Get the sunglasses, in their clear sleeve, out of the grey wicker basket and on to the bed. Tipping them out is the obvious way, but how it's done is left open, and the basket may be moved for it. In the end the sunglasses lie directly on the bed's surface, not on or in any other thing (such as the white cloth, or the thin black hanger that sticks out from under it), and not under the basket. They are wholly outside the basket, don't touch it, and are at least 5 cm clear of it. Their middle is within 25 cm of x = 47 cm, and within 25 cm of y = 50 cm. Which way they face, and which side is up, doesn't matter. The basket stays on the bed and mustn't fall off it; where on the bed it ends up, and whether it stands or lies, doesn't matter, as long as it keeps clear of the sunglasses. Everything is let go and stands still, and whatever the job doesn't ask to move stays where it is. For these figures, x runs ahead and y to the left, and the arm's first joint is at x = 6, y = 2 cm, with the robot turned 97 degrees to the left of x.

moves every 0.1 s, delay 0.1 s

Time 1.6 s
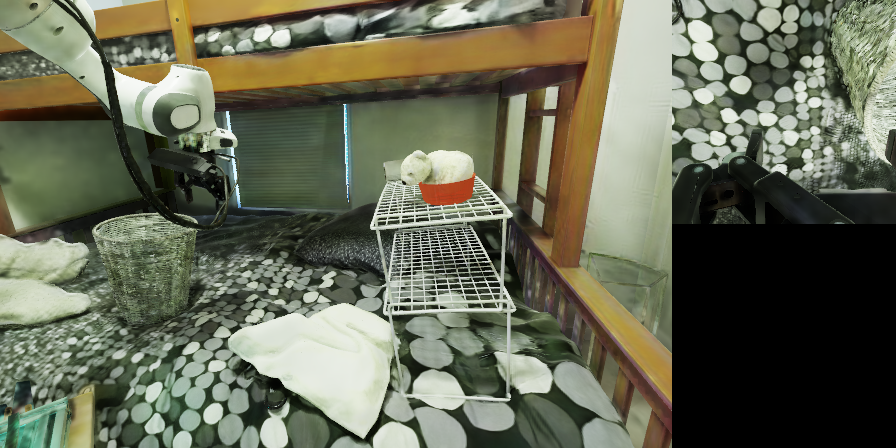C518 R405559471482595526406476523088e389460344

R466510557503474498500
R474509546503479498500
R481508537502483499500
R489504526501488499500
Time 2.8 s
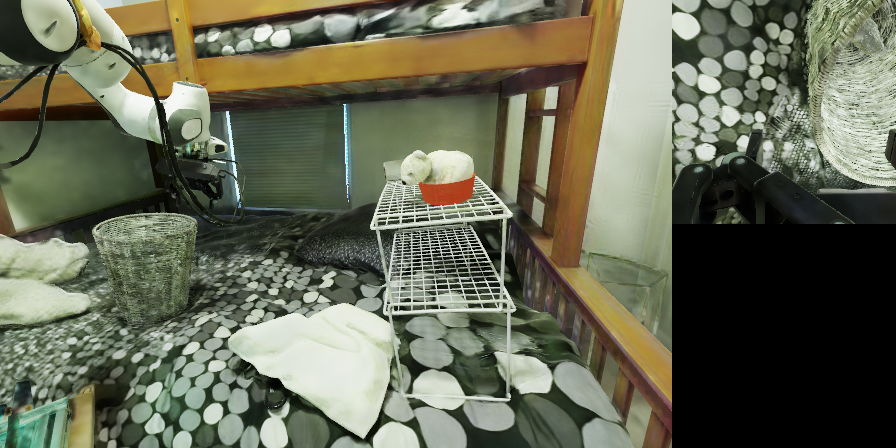C518 R392563491477594524403478492088e395469360

R500499503
hold
hold
hold
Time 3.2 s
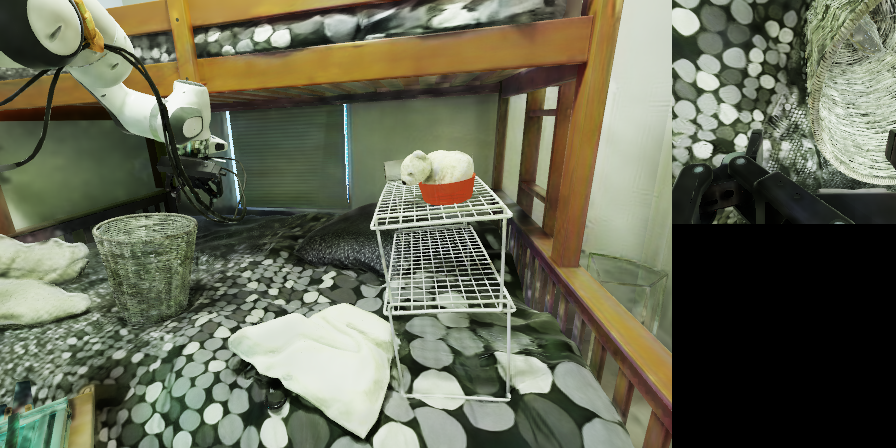C518 R391563492476594523403478490088e396469361

hold
hold
hold
hold
hold
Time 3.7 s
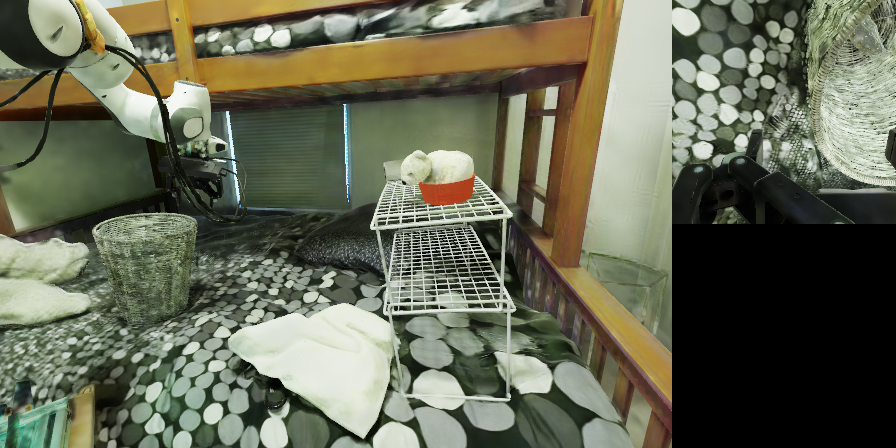C518 R392563492477594523403478490088e396470362

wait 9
R497509501
R494519504
R490533507
R488546511
R487554515501501500487
R487557517501502501487
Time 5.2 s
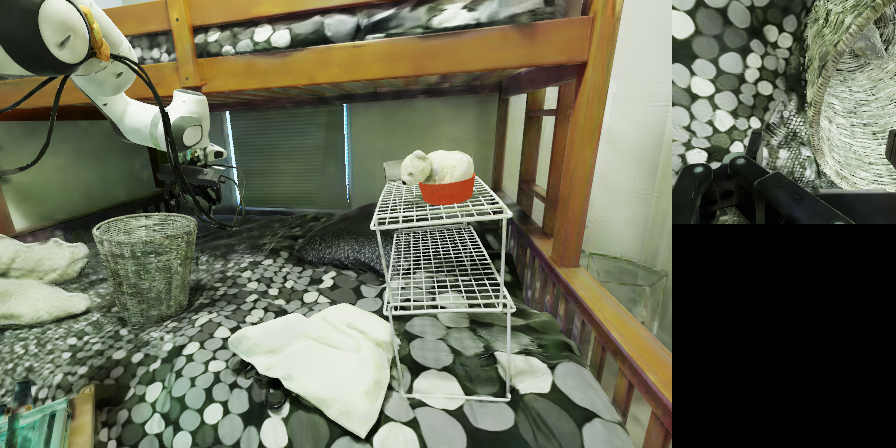C518 R388572493477595522403479488085e396472365

R489550516502503501472
R491541515502504501482
R494528513502504500463
R496519512501504500473
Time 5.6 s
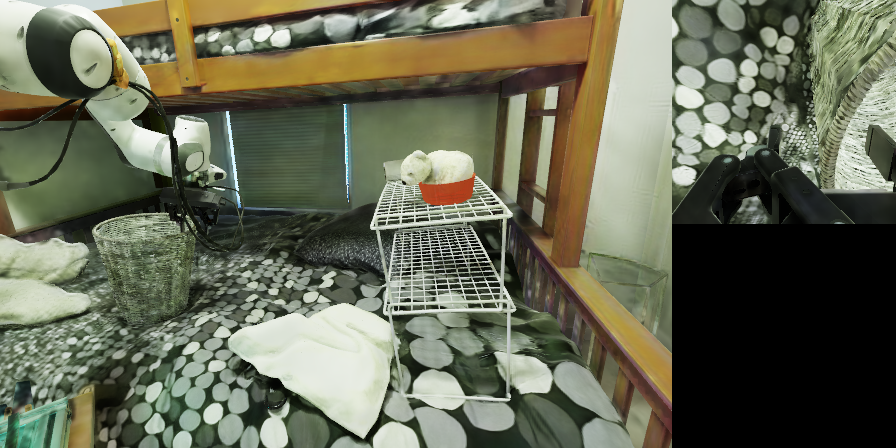C518 R386584495476595522403478487060e397477371

R497510511501504500460
R498505510502504500460
R499504510502504501465
R500504509502504501475
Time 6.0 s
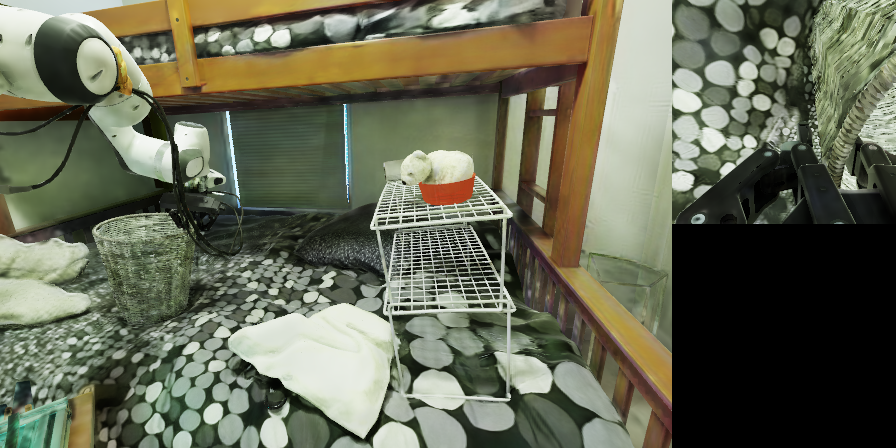C518 R385587495476595522403479488016e397478372

R500504508501504501485
R500504508501504501489
R500504508501503501489
R500504508501503501489
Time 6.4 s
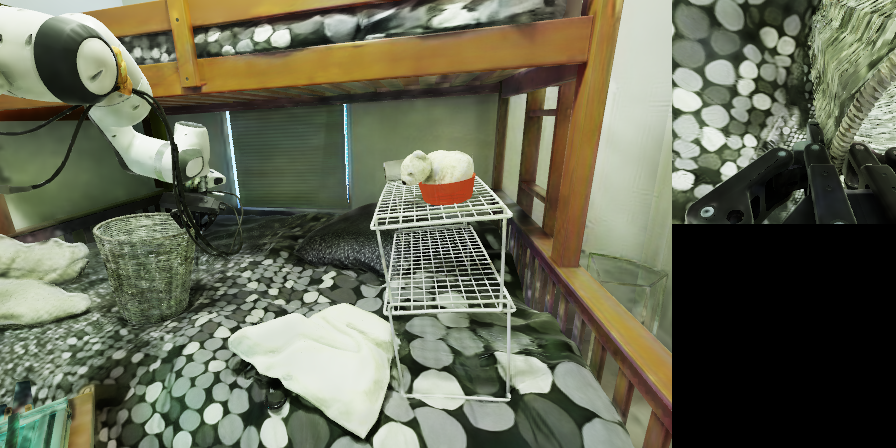C518 R385587496476595522403479488011e397478372

R500504508502503501490
R499504507502503500490
R499504506
R499504505
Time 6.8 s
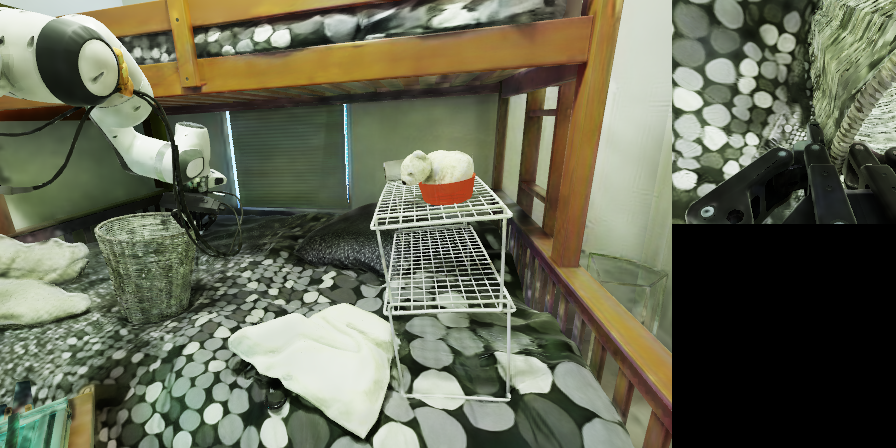C518 R385587497477594523403478490011e398479373

R498504503
R498504502
R498504501
R498504501
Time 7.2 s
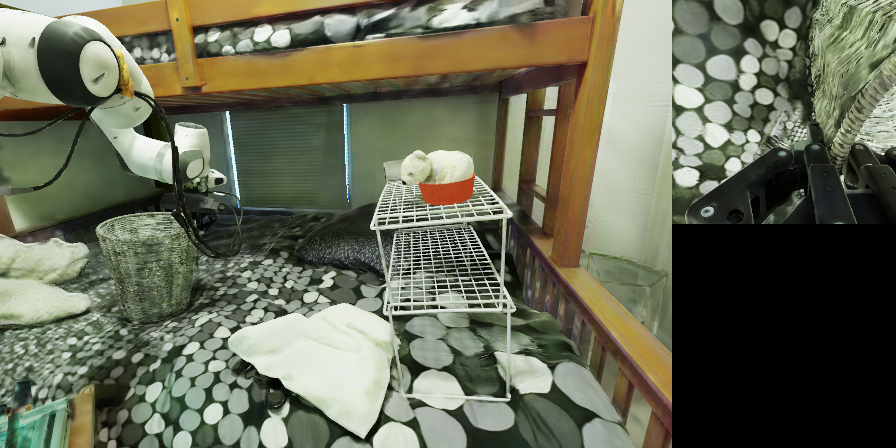C518 R385587497477594524403478491011e398479373

R498504501
R498504501
R498504500
R498504500
R499491500500499497490
R499479500500499493490
R503457500501499485490
R508437497502498479490
R517428492502497473490
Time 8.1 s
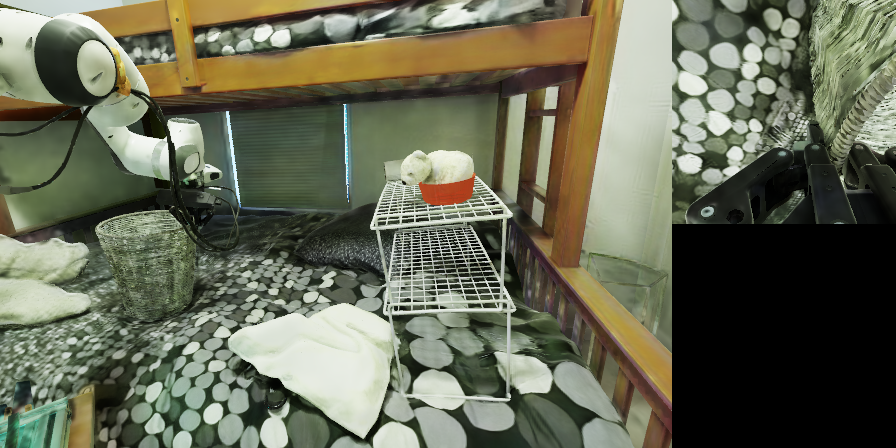C518 R384581501486595527401489489011e394477372

R524425486501496471490
R531429482500496471490
R535434482501495471490
R540445482501495471490
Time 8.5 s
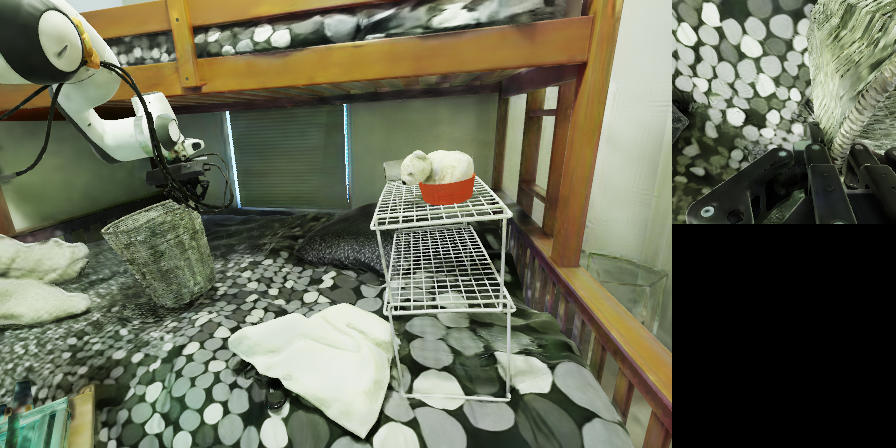C518 R390564502513594532403519484011e388472367

R543454482502495471490
R545465481502494472490
R545472479503494472490
R545479479504493472490
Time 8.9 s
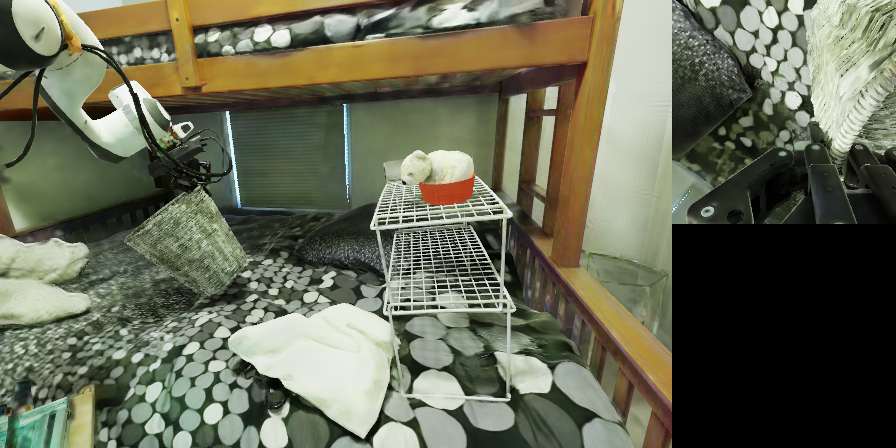C518 R400556504535586538413545479011e385470364

R545483479505493472490
R544490479506493473490
R543494479507493473490
R540500480509494473490
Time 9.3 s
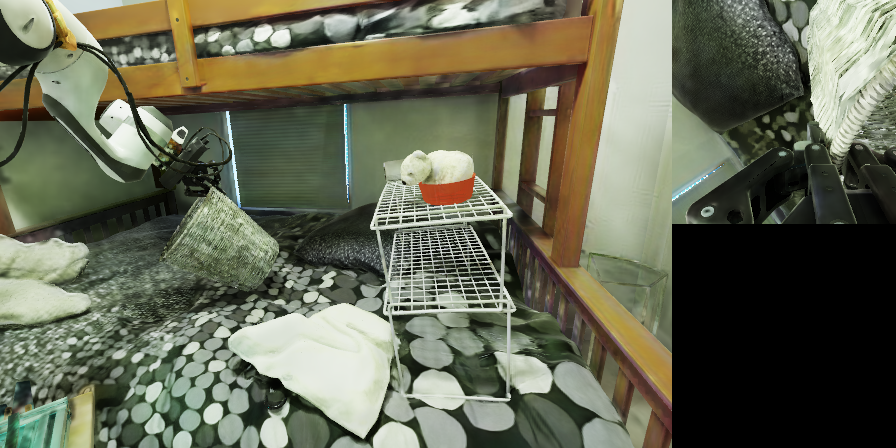C518 R411556504554569548432569476011e385469364

R538505481509494473490
R533513484510495474490
R530519488511496473490
R525516490513498472490
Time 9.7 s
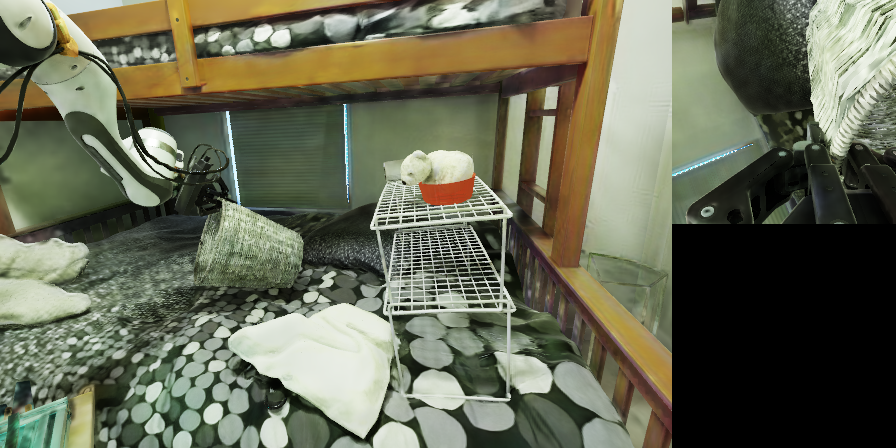C518 R419565501563549560454586478011e384470365

R520511493515499471490
R515499495516500470490
R513489496517501470490
R512483495517502470490
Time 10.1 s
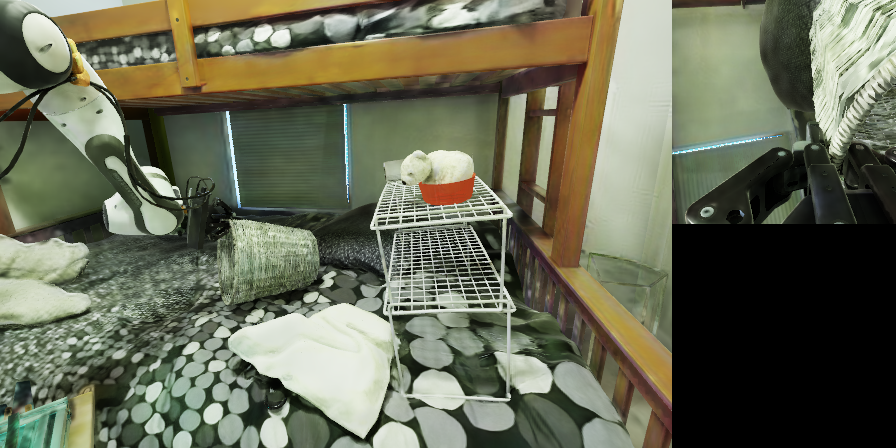C518 R421575501569523568479597488012e381476373

R516487492516504469488
R519494490514505470487
R521500489513505472486
R522505489511505475485
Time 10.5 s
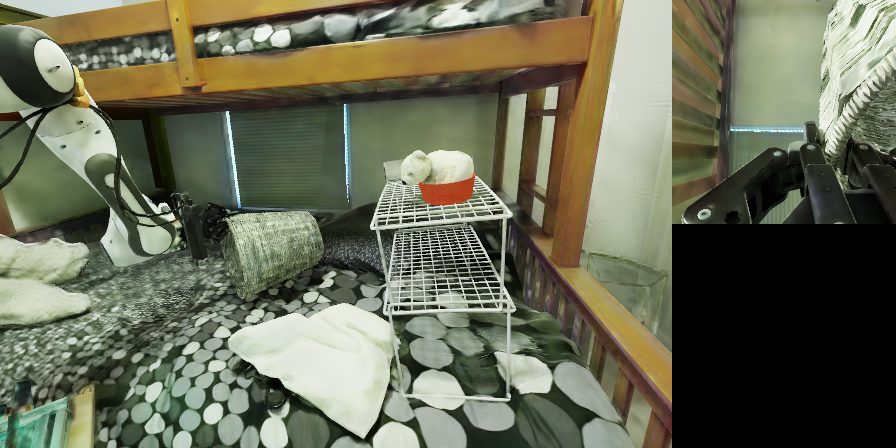C518 R419571501570490571506600507017e375483379

R523510490509505477483
R523513492507506480483
R500500500500500500485
R500500500500500500486
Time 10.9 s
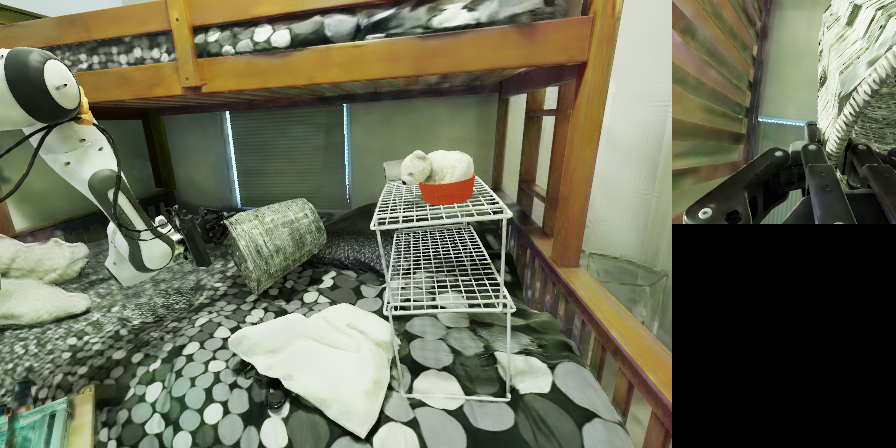C518 R417572502567478571517597515013e373488383

R499496500498500503488
R505494498498501503489
R507492495498502503489
R507492495498502502489
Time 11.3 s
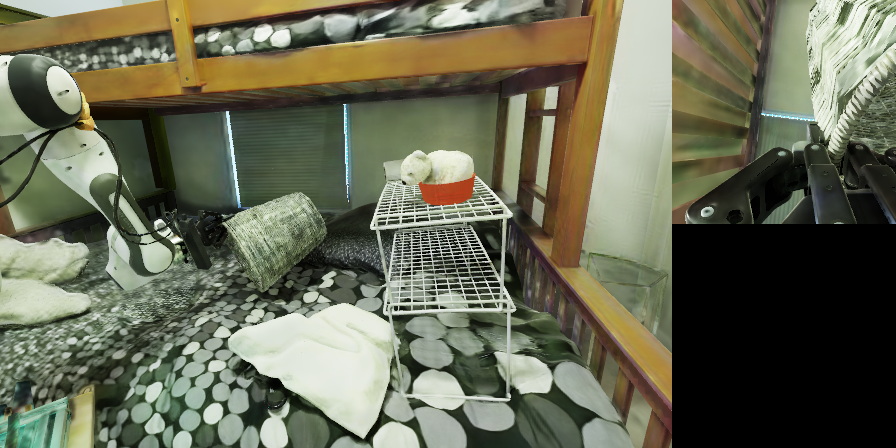C518 R415573503566479573515598514011e372489384

R508492494499502502490
R508492494499502502490
R508492494499502501490
R508492494499502501490
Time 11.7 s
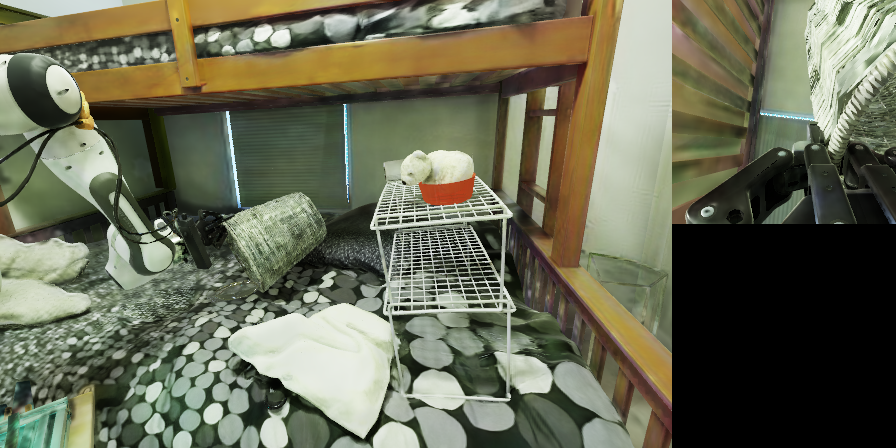C518 R415573503565480573515598514011e372489384

R508492494499502501490
R508492494499503501490
R508492494499503501490
R510489494499504500490
R512485494499505499490
R518483494500507497490
R523480495500508495490
R529480495500510493490
R535479495501512491490
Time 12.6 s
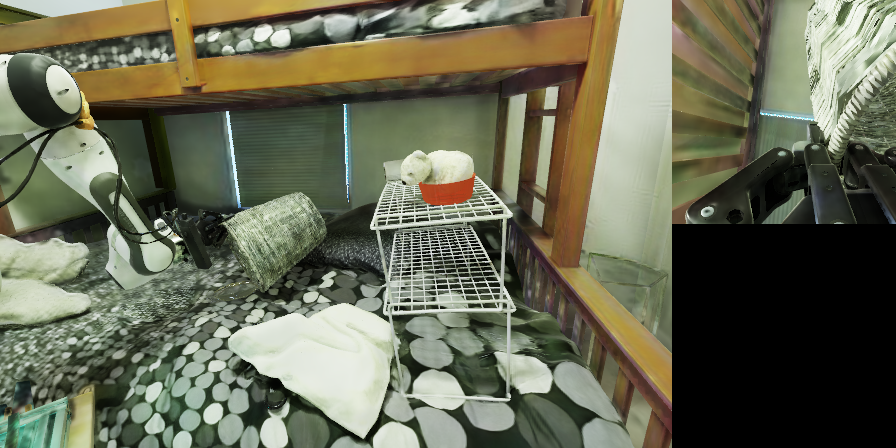C518 R416573503566480573515598514011e372490384

R535479494501512491490
R533478494501512491490
R527476493501511492490
R522475492501510493490
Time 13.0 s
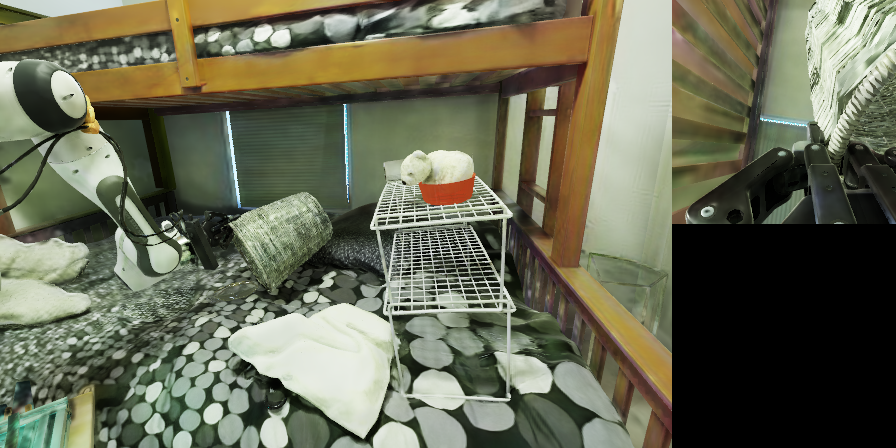C518 R420574504567478571518597513011e373491386

R519474491501510493490
R519474491501510493490
R519474490501510493490
R519474490501510493490
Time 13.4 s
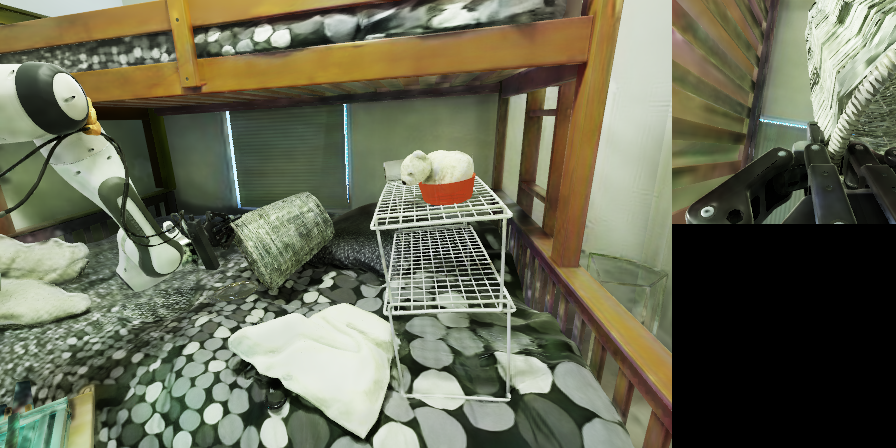C518 R421574504568477570519597513011e373492386

R516476492501508494490
R511481494500505496490
R505487495500503498490
R501492496
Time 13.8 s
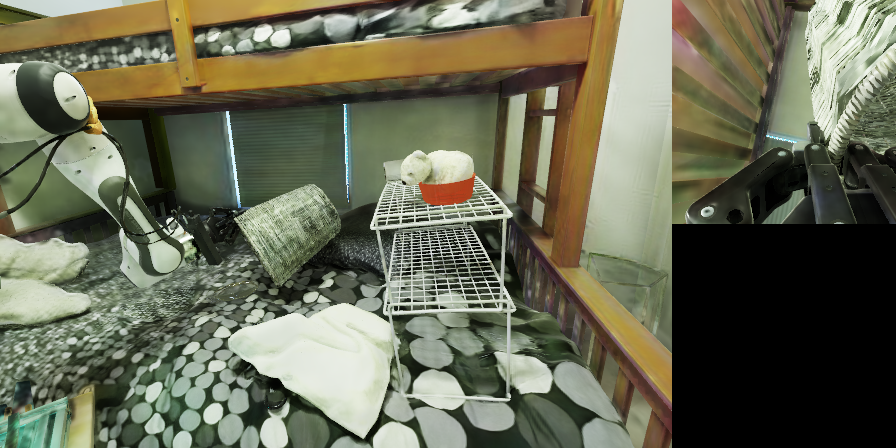C518 R425569503571473565525596513011e373492386

R499496497
R497500497
R497502497
R497502497
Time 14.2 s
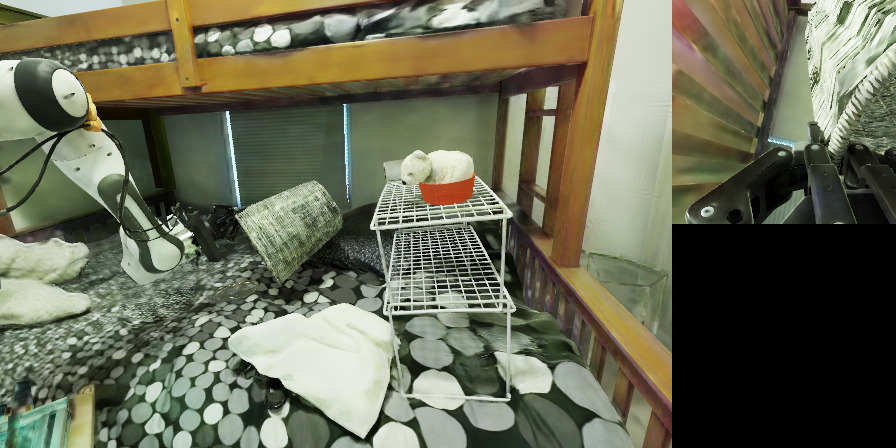C518 R426567503571472564525596513011e374491385

R498501498
R498500499
hold
hold
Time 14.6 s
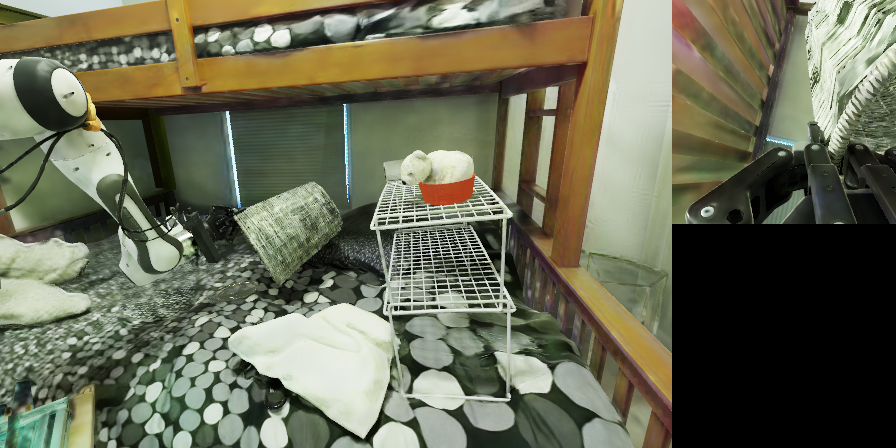C518 R425568502571473565525596512011e374490385

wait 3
R500486500499498501490
R500472501498496503490
R500456501494496511490
R500446502489496519490
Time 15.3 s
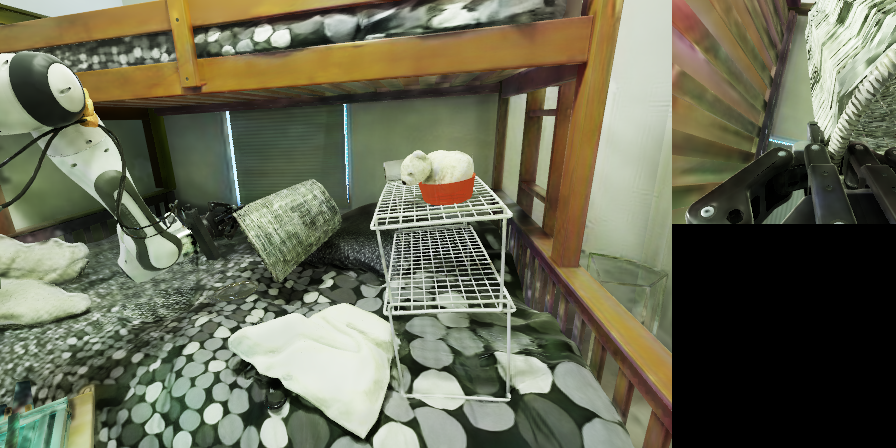C518 R425563502571475565522597513011e375485381

R499453500485497524490
R497464495483499527490
R490480491483500527490
R483493491483500527490
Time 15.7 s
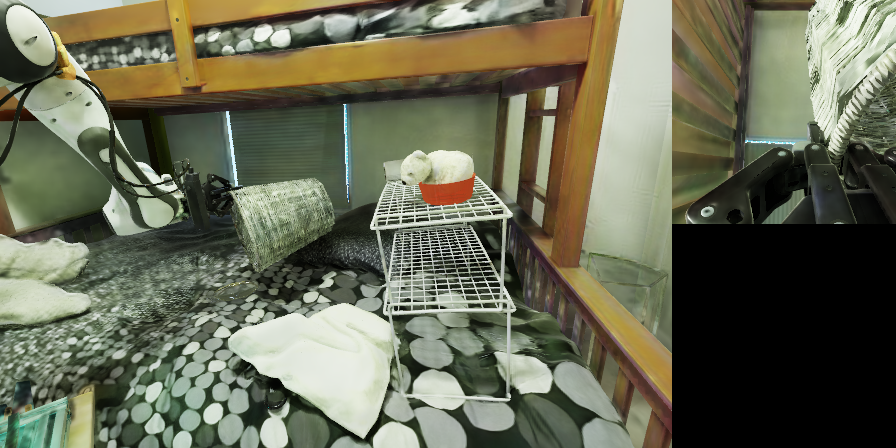C518 R425549502574503567496600499011e378472368

R475493492484501527490
R471489494484502527490
R467476497486502527490
R464466500487503527490
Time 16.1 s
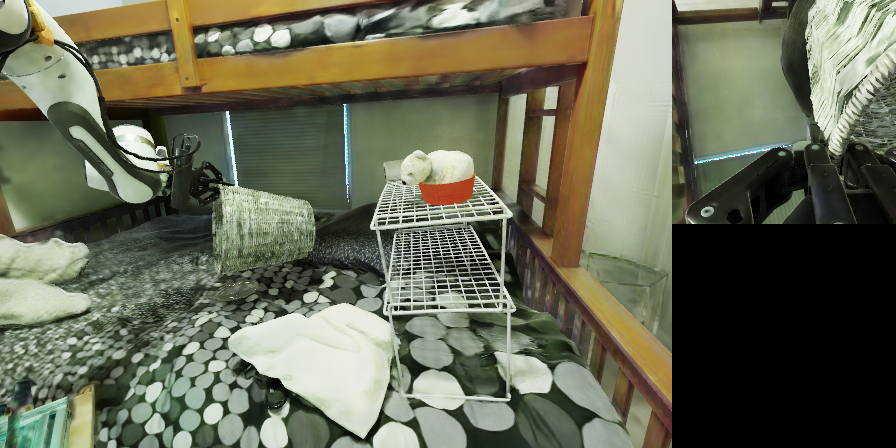C518 R417548498572535560467593484011e380465358

R462463502488503528490
R459464503489504527490
R458472504491504527490
R458478504492505527490
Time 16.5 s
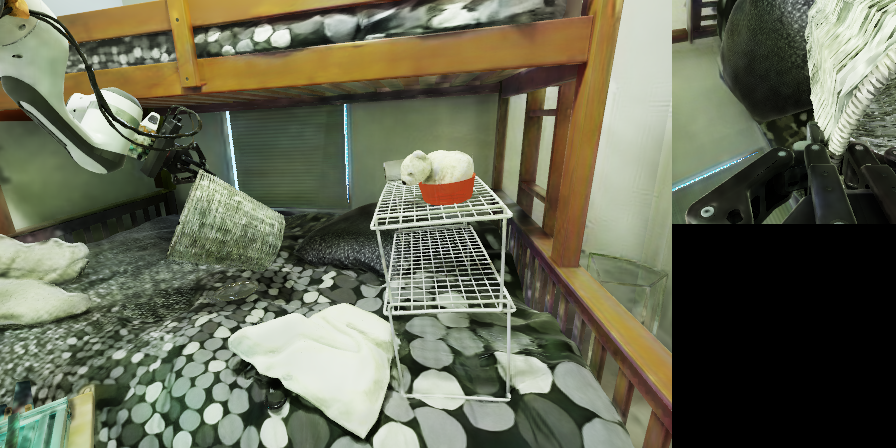C518 R404538494561562549440577477011e380462351

R459486504492507527490
R460491504492507527490
R460497505493508527490
R461501506494508527490
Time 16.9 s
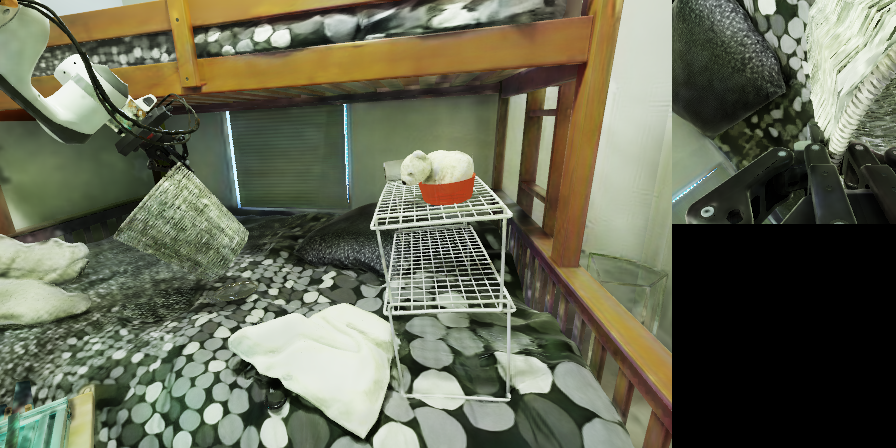C518 R392536491546580539421557477011e379461350

R463508508495508528490
R464514510495508529490
R467523512496508529490
R470529513496508530490
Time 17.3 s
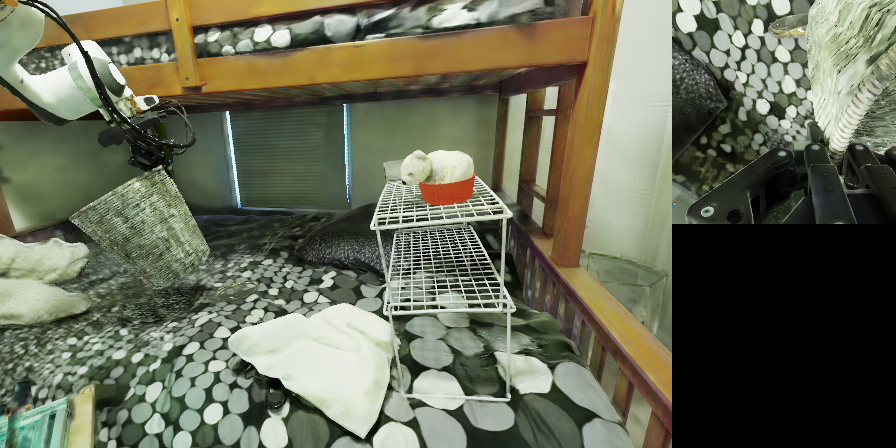C518 R377541487520594528405526482011e379462351

R474537514497507530490
R477542516499506531490
R483553517501505528490
R488563516502504525490
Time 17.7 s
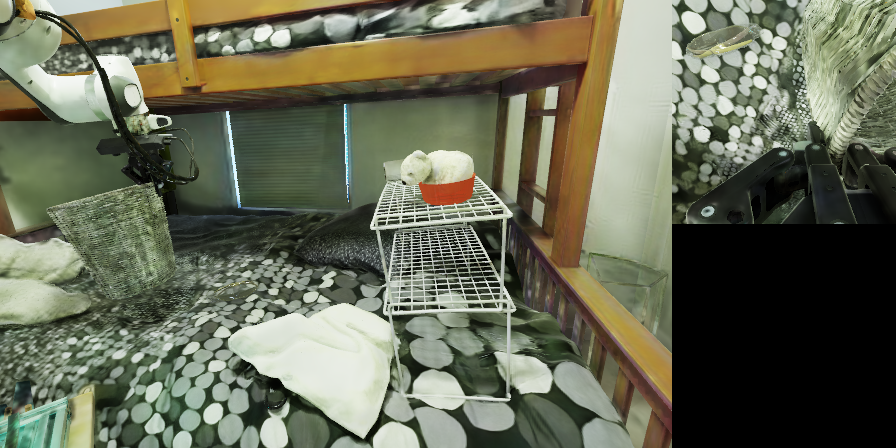C518 R369552485496598521401499487010e381464355

R495565516502503519490
R499562516503503515490
R502550518503503510490
R503539518504503506490
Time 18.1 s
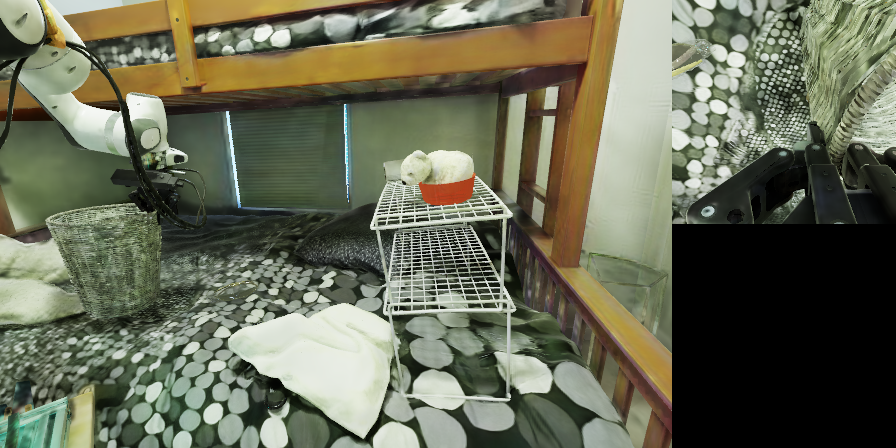C518 R365574485477596518403479488010e384468362

R504527519505503504490
R503519518505503503490
R504512517505503503490
R504510516504502502490
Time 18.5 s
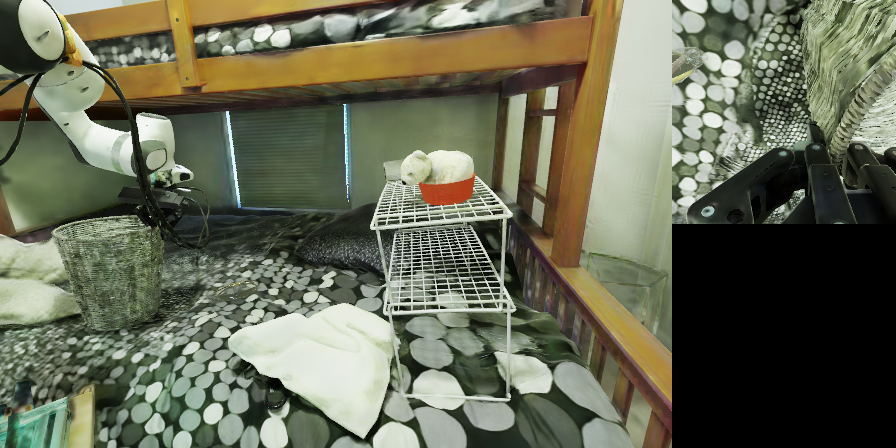C518 R365581485475595519403477489010e386470365

R503510516504502502490
R503509516504503502490
R503510516504503502490
R503509516504503502490
R503509516504503502490
R503509516504503502490
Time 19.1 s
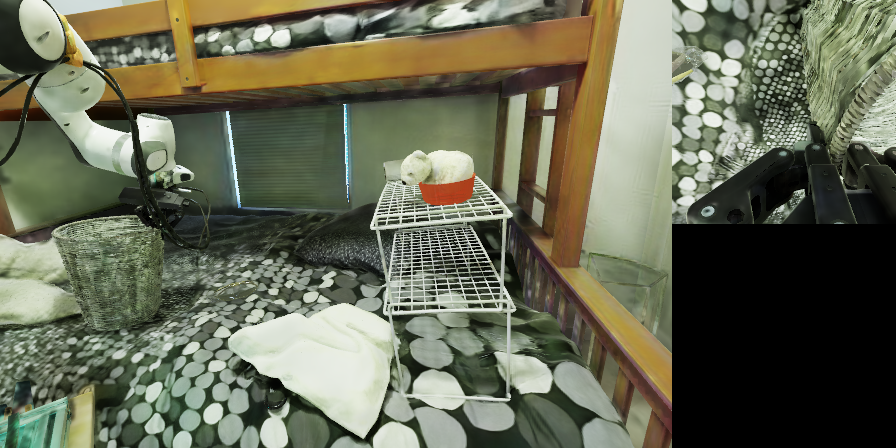C518 R365581486475595519403477489010e386470365

R503508514503502501490
R503508513503502501490
R503508513503502501490
R503507513503502501540
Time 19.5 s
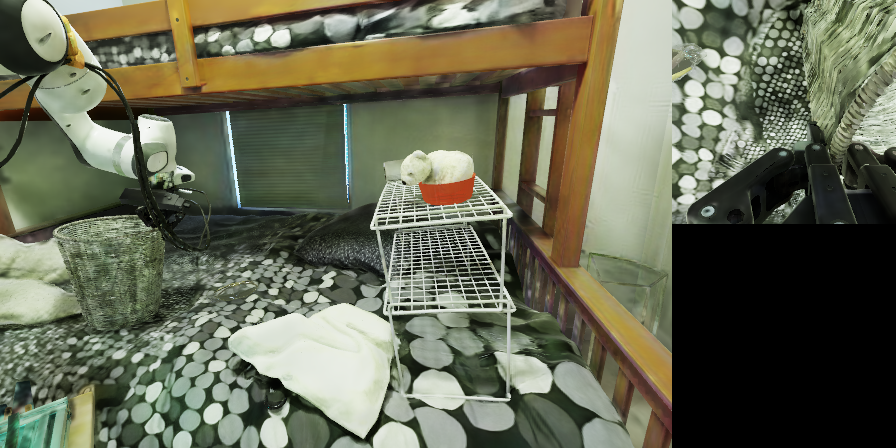C518 R365582486475595520403476489010e386471366

R503507513502502501540
R504505512502502501540
R504501509502502501540
R506487505501501501540
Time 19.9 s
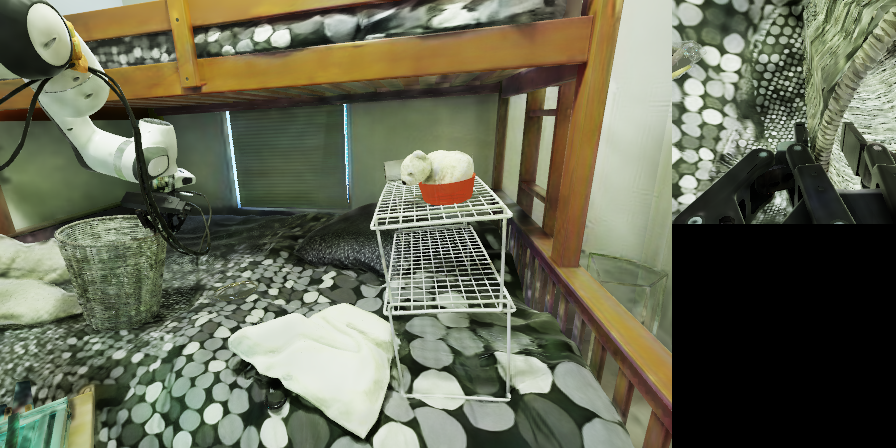C518 R365584487475594521403476489035e386471367

R509475502501501501540
R514461496501500500539
R518451490500500500530
R523445482499499500521
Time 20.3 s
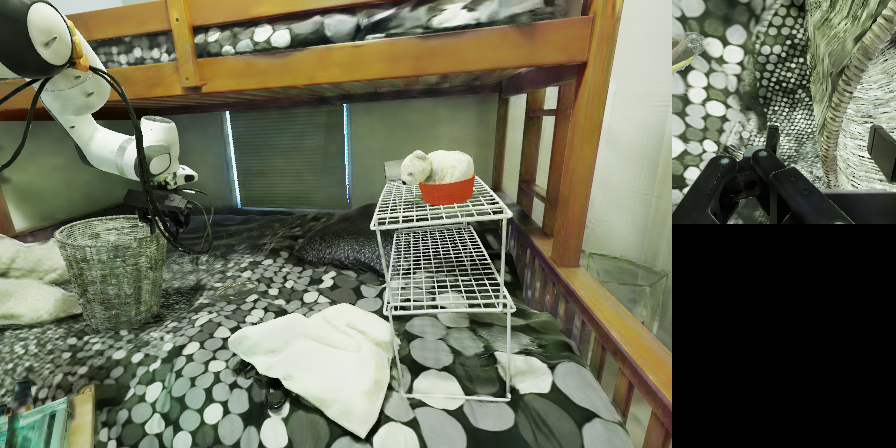C518 R368579489474594524403476490076e387470364

R526443478498499500512
R525452477
R523463477
R516476480
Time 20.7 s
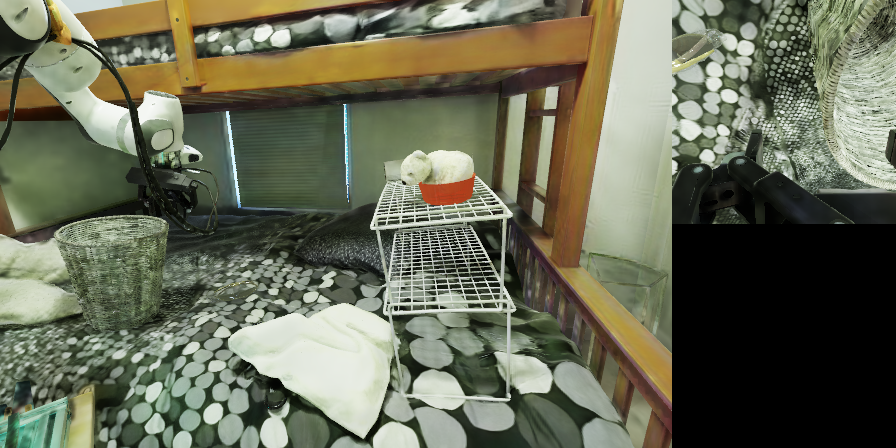C518 R374567486474594524403476490088e387466359

R512485483
R507490485
R505492487
R504493488
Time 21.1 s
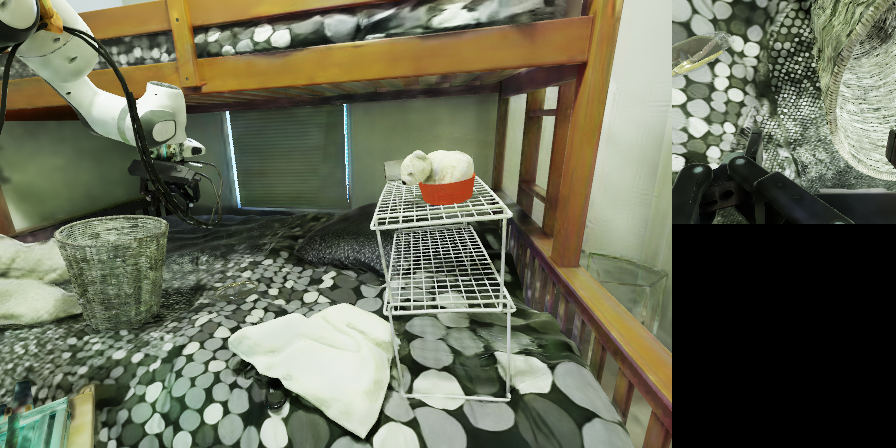C518 R377563484474594524403476490088e387464356

R504492488
R504492489
R504492490
R503494493
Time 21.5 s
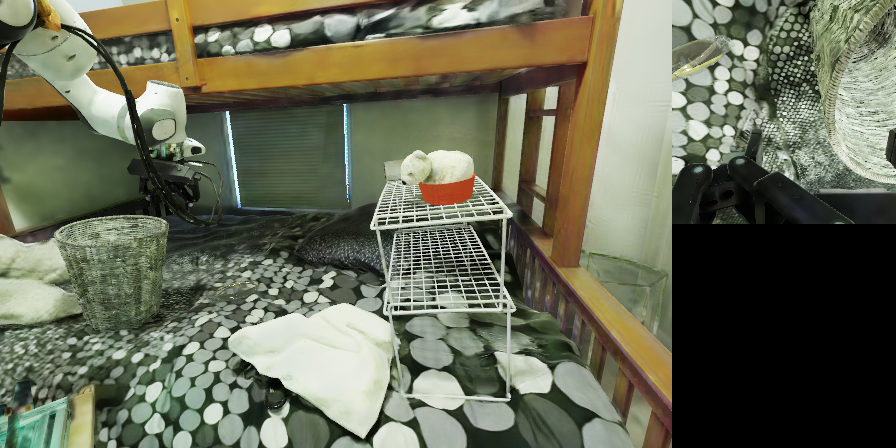C518 R377562482474594522404476490088e387464354

R502497496
R501500498
R500502500
R500502501
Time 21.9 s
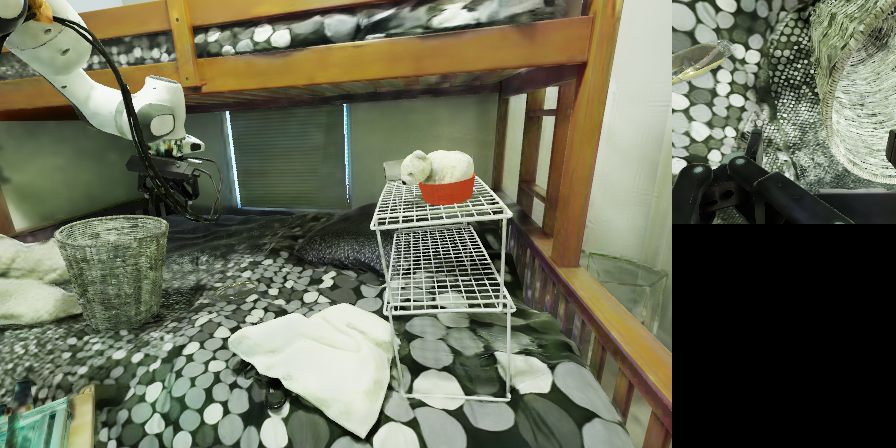C518 R378561481474594522403476490088e386463353

R500502502
R500501503
R499501503
R499501503
R499501503
R499501503
R499501503
R499501503
R500501503
R500500503
R500500503
R500500503
R500499503
R500499503
R500499503
hold
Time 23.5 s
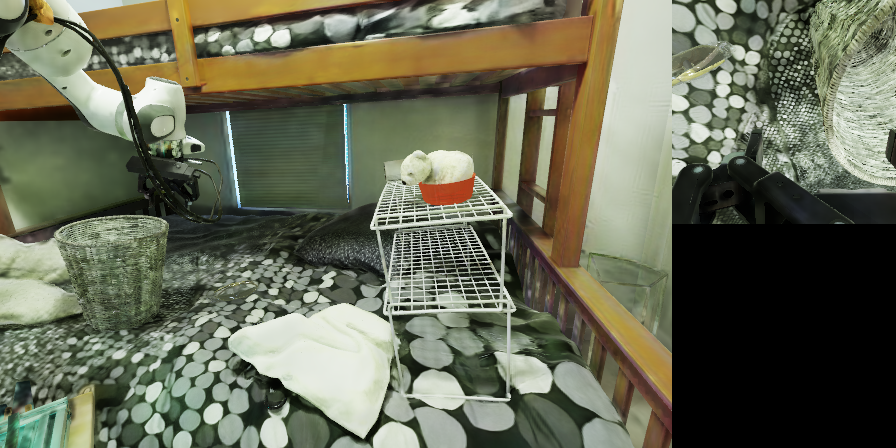C518 R378561481474594522404476490088e386463353

hold
hold
hold
hold
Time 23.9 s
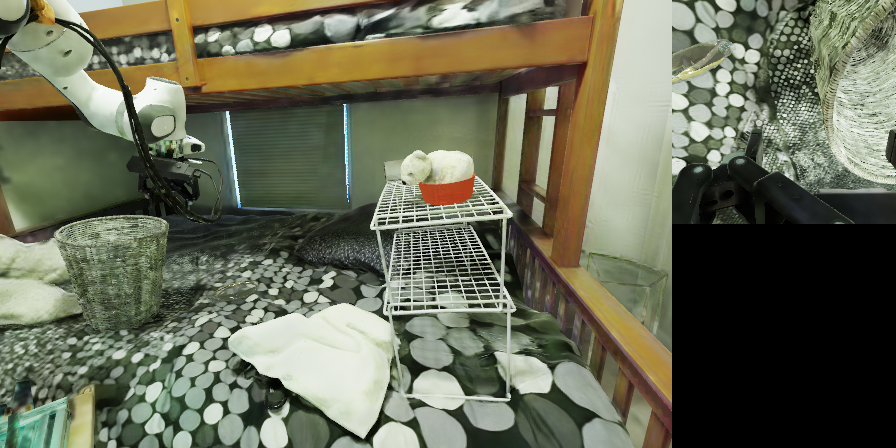C518 R378561481474594522404476490088e387463353

hold
hold
hold
hold
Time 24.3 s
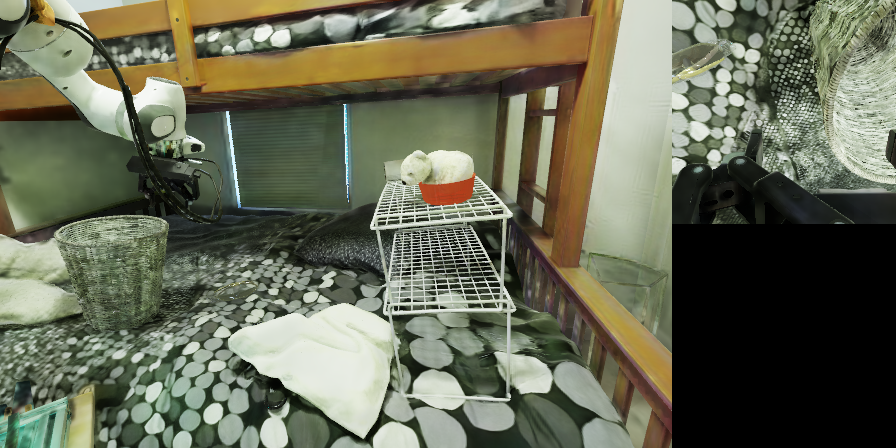C518 R378561481474594522404476490088e387463353

hold
hold
hold
hold
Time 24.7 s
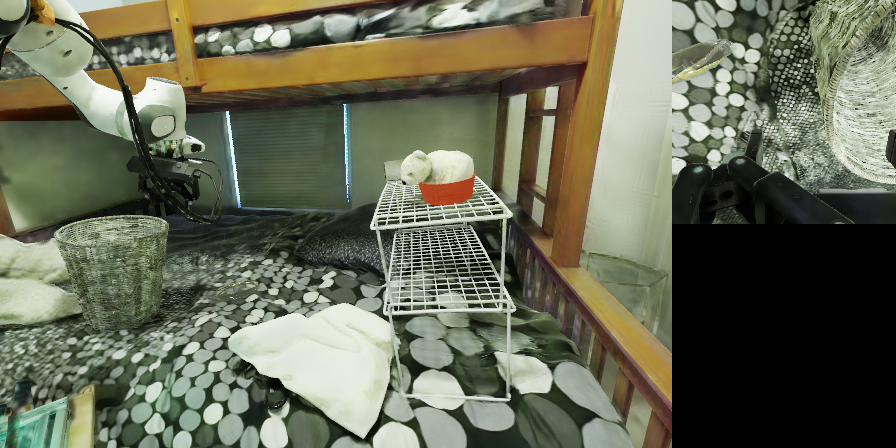C518 R378561481474594522404476490088e387463353

hold
hold
hold
hold
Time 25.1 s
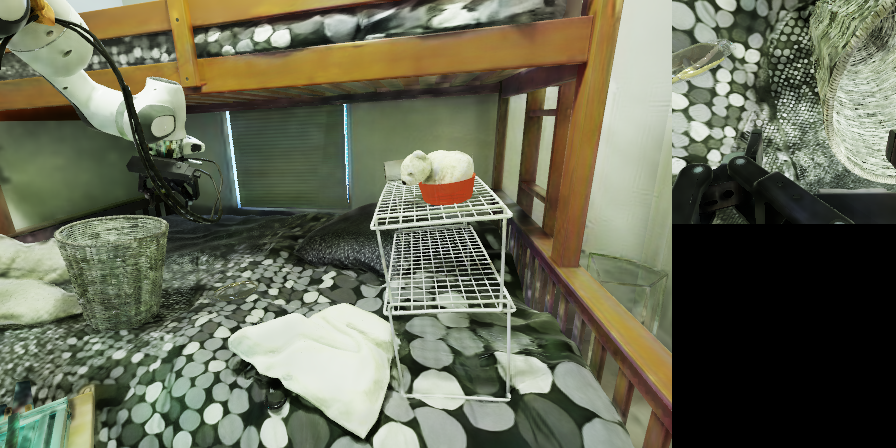C518 R378561481474594522404476490088e387463353

done
